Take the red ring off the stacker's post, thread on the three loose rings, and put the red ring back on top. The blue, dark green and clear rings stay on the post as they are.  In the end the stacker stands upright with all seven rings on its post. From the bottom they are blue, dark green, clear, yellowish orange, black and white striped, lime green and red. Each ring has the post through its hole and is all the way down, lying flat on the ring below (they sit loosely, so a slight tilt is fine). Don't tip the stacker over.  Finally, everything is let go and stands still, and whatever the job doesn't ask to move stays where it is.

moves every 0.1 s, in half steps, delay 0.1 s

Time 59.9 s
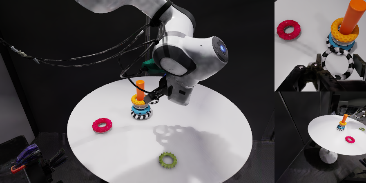C529 R509590404456571555575495566060e437483340

R455400613490502503490
R458454617490500503490
R465500615490502503490
R480540597491502501490
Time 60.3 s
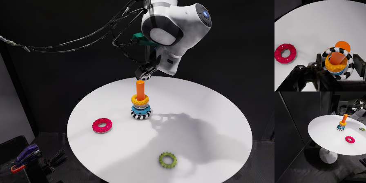C529 R500574424455571554574496567060e430478343

R494560580491504501490
R508558558494506500490
R517548544494506500490
R521530531496506501490
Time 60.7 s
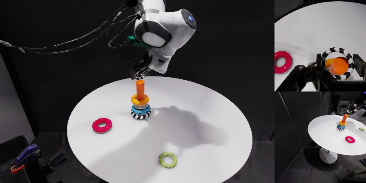C529 R496581432454572552573498568060e430480347

R524514523497506501490
R523506520497508501490
R521504518497508501490
R519506517497506501490
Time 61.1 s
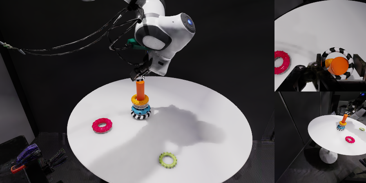C529 R496583434454572552573498568060e431482348

R518506515497506501490
R516506514
R511506510
R507506504
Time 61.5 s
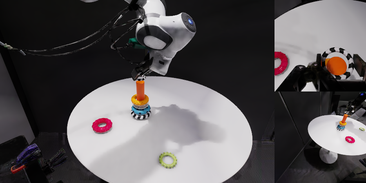C529 R498583435455573552575499566060e432483349

R504502499
hold
hold
R497498497
